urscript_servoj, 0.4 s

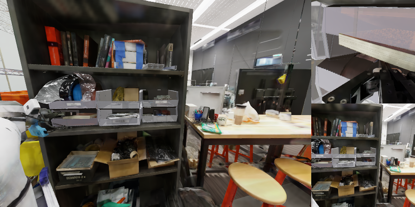R joints -6 -75 88 -157 -21 171 97, 427 -279 96, 14 -97 -21, 97 17 -15, 0. Camera -356 -54 291, 53 -82 -20, -84 -54 0
servoj([-0.1038, -1.3116, 1.5441, -2.7389, -0.3638, 2.9764, 1.6893])
rq_move(255)

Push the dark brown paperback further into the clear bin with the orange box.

servoj([-0.1085, -1.3104, 1.5492, -2.7378, -0.3650, 2.9837, 1.6923])
rq_move(139)
